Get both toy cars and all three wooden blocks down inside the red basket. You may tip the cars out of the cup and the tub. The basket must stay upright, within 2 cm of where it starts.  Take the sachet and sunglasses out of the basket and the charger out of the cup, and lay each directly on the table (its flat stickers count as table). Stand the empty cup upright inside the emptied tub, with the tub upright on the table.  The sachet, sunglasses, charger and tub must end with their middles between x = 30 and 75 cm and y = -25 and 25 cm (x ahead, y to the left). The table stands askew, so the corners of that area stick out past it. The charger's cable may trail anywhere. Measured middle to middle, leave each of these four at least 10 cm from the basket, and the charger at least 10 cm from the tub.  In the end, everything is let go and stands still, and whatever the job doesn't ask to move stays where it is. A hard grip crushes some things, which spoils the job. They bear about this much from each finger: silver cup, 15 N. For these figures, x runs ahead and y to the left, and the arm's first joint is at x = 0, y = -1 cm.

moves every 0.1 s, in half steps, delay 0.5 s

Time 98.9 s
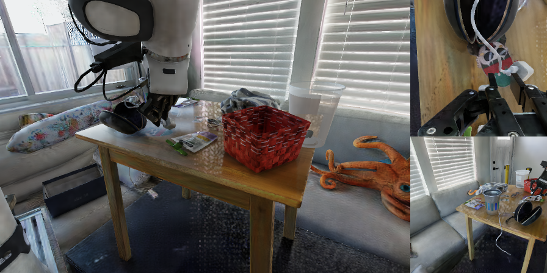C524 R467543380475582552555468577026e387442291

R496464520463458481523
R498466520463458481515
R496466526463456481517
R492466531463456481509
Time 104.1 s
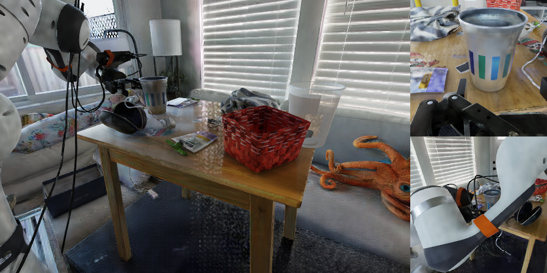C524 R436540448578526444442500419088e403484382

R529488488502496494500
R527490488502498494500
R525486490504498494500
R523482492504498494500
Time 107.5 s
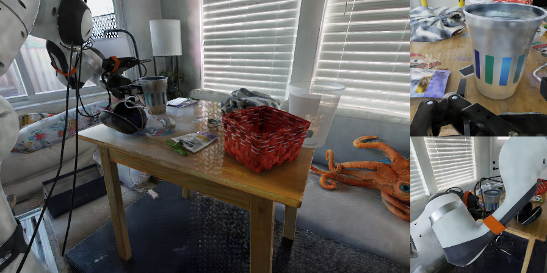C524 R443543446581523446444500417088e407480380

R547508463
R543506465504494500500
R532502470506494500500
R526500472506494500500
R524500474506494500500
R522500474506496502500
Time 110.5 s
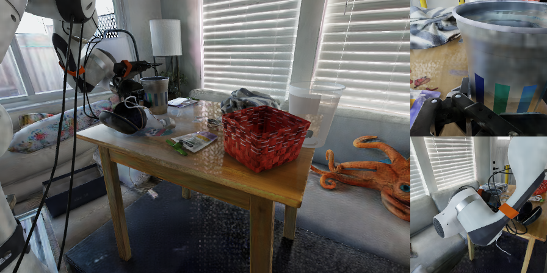C524 R457546435581523447445500416083e414470373

hold
hold
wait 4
R498496498
R498494498
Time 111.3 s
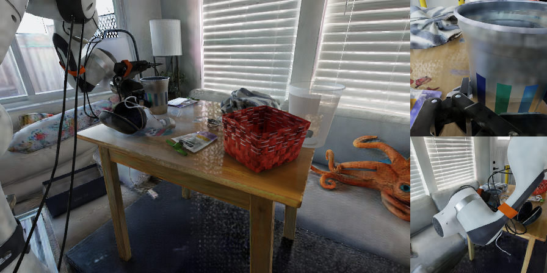C524 R457547436581523446445500417083e414471373

R500456498
R500416496
R528388478506492496500
R555372460514484495500
R575388442519476493500
R588412428521470494500
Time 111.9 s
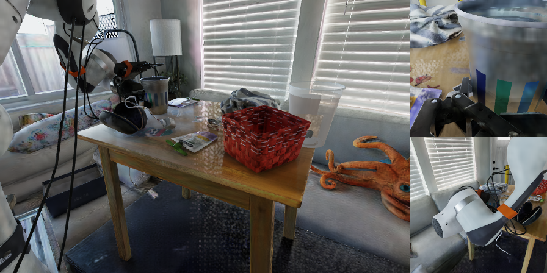C524 R457547436581523446445500417083e414471373

R590434421519468491500
R570458429513472491500
R565464431515472491500
R565466433517470491500
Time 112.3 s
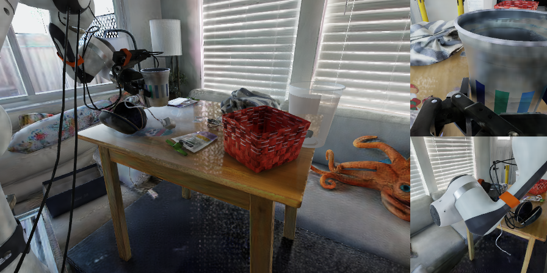C524 R460535435581524447444505417083e414465368

R573462431521470490500
R563464435517474491500
R563464431517474491500
R566466429519472491500
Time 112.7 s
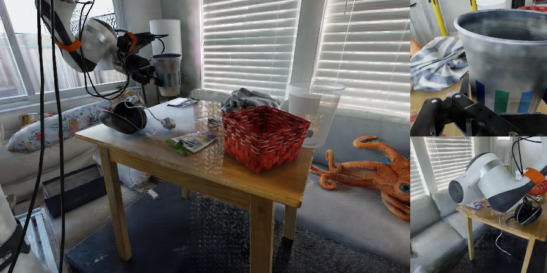C524 R471526427586527457452513413083e414451352

R572468427521470490500
R557474432517476491500
R558478428517476493500
R557482430519474493500
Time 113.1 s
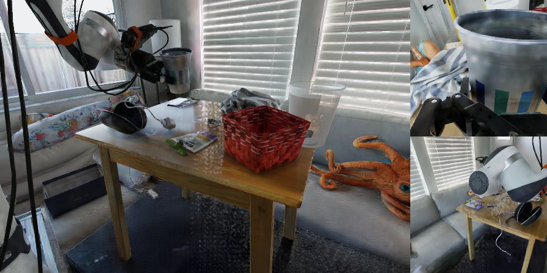C524 R481522421590528468461522411083e412444338

R566484429521472494500
R551488434516476495500
R549492432518476495500
R549496432520474496500
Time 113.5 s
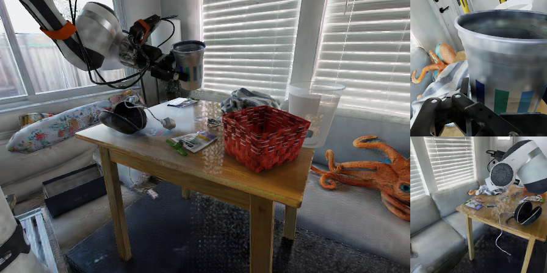C524 R491518414594527479471532410083e408440325

R558498428522472496500
R543502437516478497500
R543504435516478497500
R539504441516476497500
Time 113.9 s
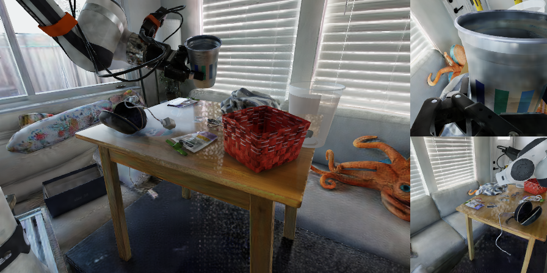C524 R502515406596525491481541411083e404438314

R541506441518476497500
R539508441516478499500
R528510448514480501500
R517510459512482501500
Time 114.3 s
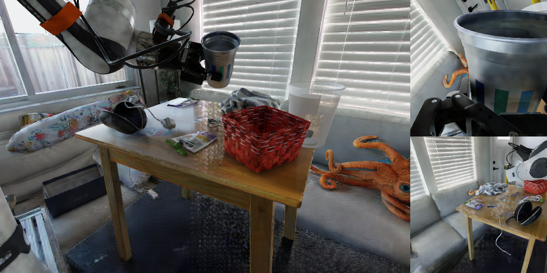C524 R512514398597522503491550414083e401438306

R509510467510484501500
R502510472508486503500
R500512476506488502500
R498512476504490504500
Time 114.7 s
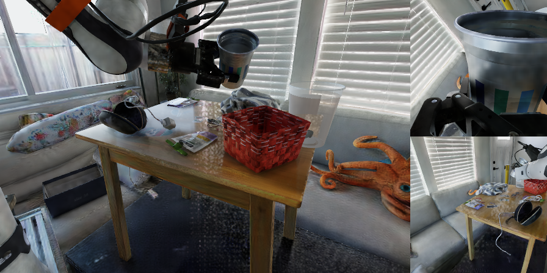C524 R521513391597518513501558418083e400438302

R496512478504490504500
R498512478504490504500
R498510478504490504500
R493510481502492504500
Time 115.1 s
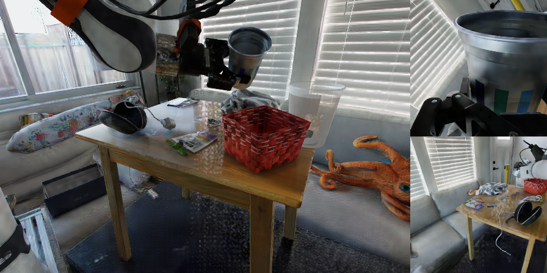C524 R525512388597515520506562422083e400438301

R489510485500494504500
R485510489500494504500
R485510491500494504500
R485510491500494504500
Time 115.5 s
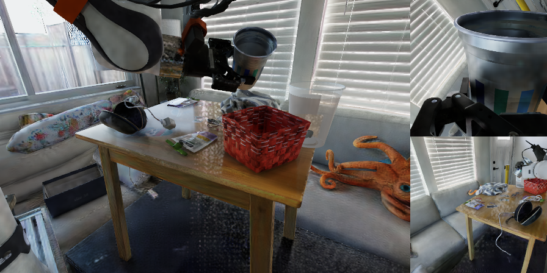C524 R527513386596514522508564423083e401438300

R485510491500494504500
R485510489500494504500
R487506489
R490504493
R494500498
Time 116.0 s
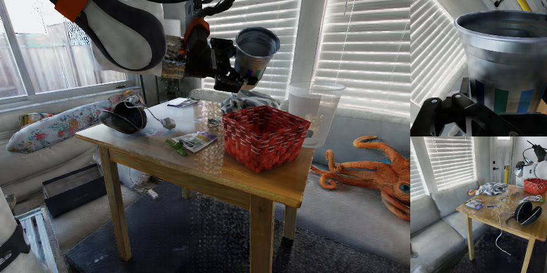C524 R528513385596514523509564424083e401439300

hold
hold
R504502504
R504502504
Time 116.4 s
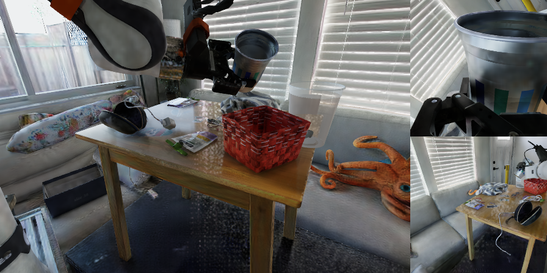C524 R527514384595516526510564424083e400439298

R504502504
R504502504
R504502502
R504502502
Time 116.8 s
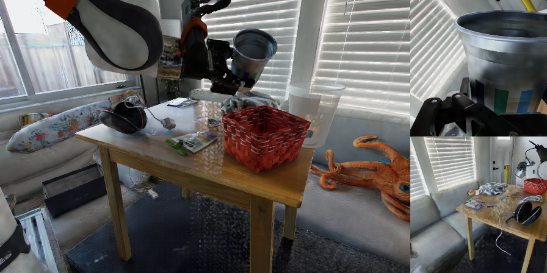C524 R526514383595516526510565424083e399439297

R504502502
R504502504514502501500
R504502504530502504500
R504502504542502505500
R504502504548502504500
R502502502550502504500
R500504502550502504500
R498504500552502504500
R498502498552502504500
R498500494552502504500
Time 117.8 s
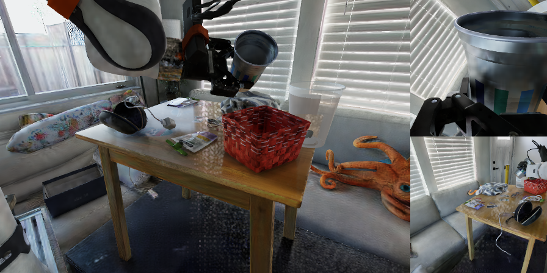C524 R526514384595515528508575434083e400439297

R497500490552502504500
R497500486552502504500
R497500484552502504500
R497496482552502504500
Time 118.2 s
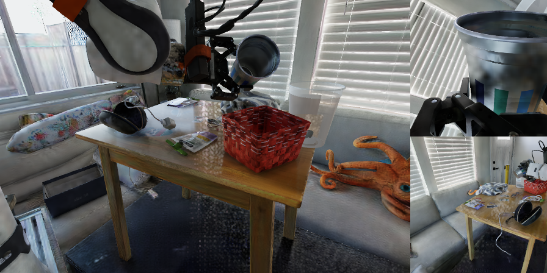C524 R527514384595511531505589455083e402439297

R498494480552502502500
R498490476552502502500
R496488474552502502500
R496484472548500502500
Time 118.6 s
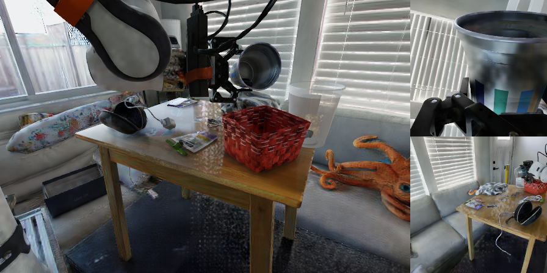C524 R527515383594506533501598480083e403439296

R494480473544500501500
R492478473538500501500
R490474471540502501500
R490472469544502501500
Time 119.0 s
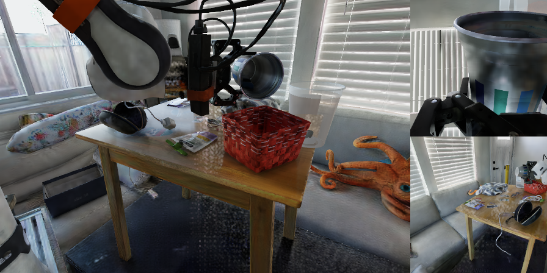C524 R528515381595500533497600507083e404439295

R490478475532502500500
R489484481520502498500
R489488487510500497500
R489490491504500496500
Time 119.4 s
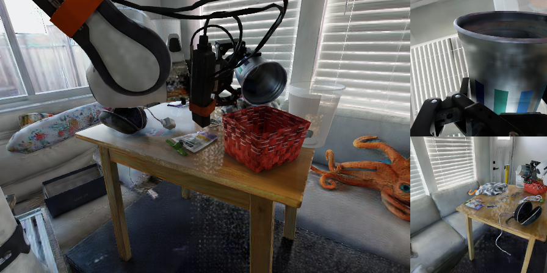C524 R529514378595496532494596528083e405439293

R488490493
R488490493
R490492493e488502493
R492494493e490500497
